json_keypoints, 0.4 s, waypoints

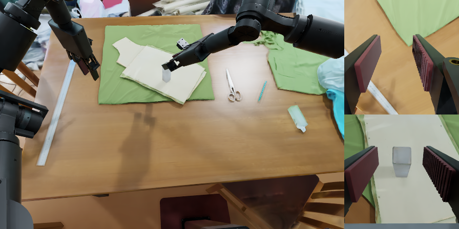R 593 160 153, 44 44 -79, 70 -71 0, 52. L 559 459 142, 1 1 -100, -56 -83 -2, 38. Camera 74 215 755, 44 -7 -90, -7 -100 4
{"right": {"points": [539.7, 107.2, 247.1, 567.0, 185.2, 152.8, 618.0, 133.8, 152.9]}, "left": {"points": [558.0, 457.2, 261.8, 543.1, 434.6, 141.3, 575.3, 482.8, 142.3]}}

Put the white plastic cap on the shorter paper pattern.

{"right": {"points": [550.2, 18.1, 214.6, 554.1, 67.8, 99.4, 620.6, 38.8, 112.7]}, "left": {"points": [558.1, 457.1, 261.9, 542.7, 433.7, 141.4, 576.1, 483.6, 142.4]}}
